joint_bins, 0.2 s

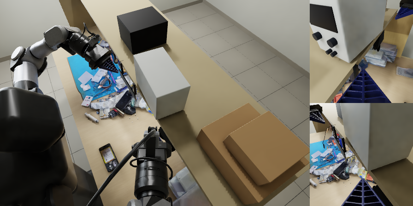R joints -24 -84 -18 -120 54 -52 67, 387 -140 497, 46 84 -28, 88 -48 -1, 0. L joints -7 85 31 -114 -43 -56 -54, 380 182 504, 45 -86 -25, -88 -47 2, 0. Camera 261 -369 1060, 28 48 -83, 87 -49 1

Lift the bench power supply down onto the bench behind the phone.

123 125 131 130 125 126 128 0 125 133 125 130 129 128 128 0
